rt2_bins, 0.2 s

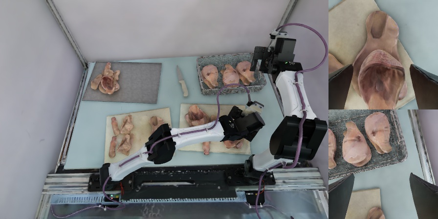R 419 -396 257, 81 -17 -57, -21 -98 0, 83. L 212 -294 93, 61 -47 -64, -63 -77 -3, 83. Camera -200 16 931, 53 4 -85, -2 -100 -6

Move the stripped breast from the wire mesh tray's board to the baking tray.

0 128 128 128 128 128 128 0 127 131 110 133 131 128 0
